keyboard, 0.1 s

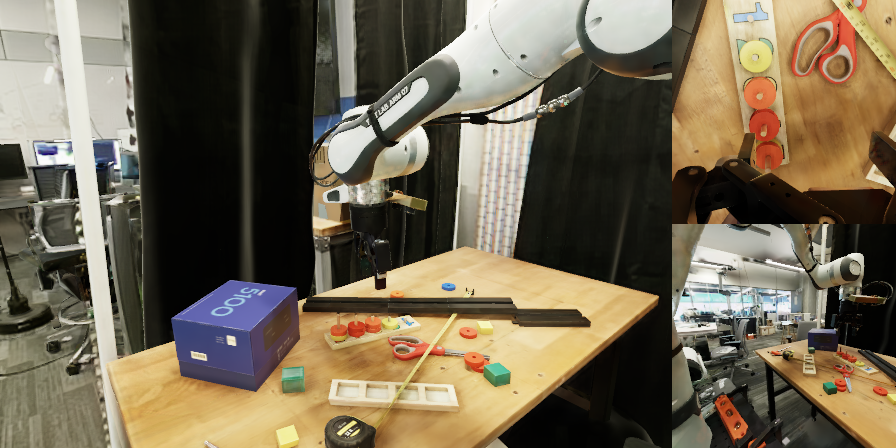R 66 319 772, 6 100 -1, 25 -2 -97, 81. Camera 462, -1 24 97, 100 3 0

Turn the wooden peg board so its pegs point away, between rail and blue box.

> a2 f5 w5
